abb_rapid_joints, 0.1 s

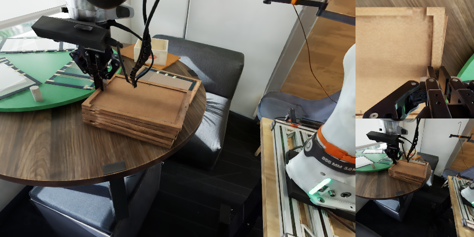R joints 18 20 -8 -106 3 127 89, 626 111 87, 1 0 -100, 99 15 1, 12. Camera 295 485 391, 21 -74 -65, -93 -36 12
MoveAbsJ [17.8,19.9,-8.4,-106.1,2.6,126.8,89.2], vmax, fine, tool0;
g_MoveTo 12.3;

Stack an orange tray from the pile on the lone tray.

MoveAbsJ [15.5,17.6,-9.1,-104.8,2.5,123.0,86.9], vmax, fine, tool0;
g_MoveTo 0.1;
